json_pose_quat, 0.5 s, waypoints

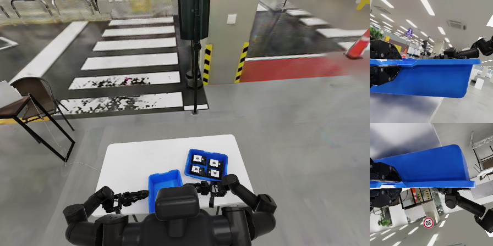R 320 -41 124, 16 98 -11, 32 6 94, 11. L 300 215 119, 23 -97 -4, -32 -4 -95, 11. Camera -94 -43 1268, 66 -2 -75, -6 -100 -2
{"right": {"position": [0.320, -0.041, 0.124], "rotation": [0.053, -0.176, -0.724, -0.664], "gripper": 0.011}, "left": {"position": [0.300, 0.215, 0.119], "rotation": [0.034, 0.197, -0.693, 0.693], "gripper": 0.011}}

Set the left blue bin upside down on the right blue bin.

{"right": {"position": [0.319, -0.041, 0.205], "rotation": [0.264, -0.356, -0.707, -0.551], "gripper": 0.000}, "left": {"position": [0.287, 0.212, 0.190], "rotation": [0.237, 0.400, -0.615, 0.637], "gripper": 0.000}}
